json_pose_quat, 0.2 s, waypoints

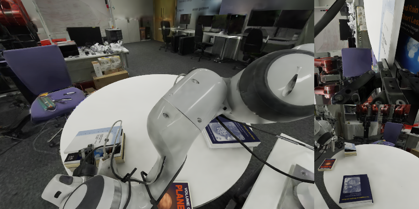R 643 487 122, 92 -34 -21, -18 11 -98, 11. Camera 228 464 562, 63 -50 -60, -64 -77 -3
{"arm": {"position": [0.643, 0.487, 0.122], "rotation": [0.371, -0.433, 0.645, -0.510], "gripper": 0.011}}

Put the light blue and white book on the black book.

{"arm": {"position": [0.648, 0.488, 0.117], "rotation": [0.378, -0.435, 0.637, -0.511], "gripper": 0.000}}
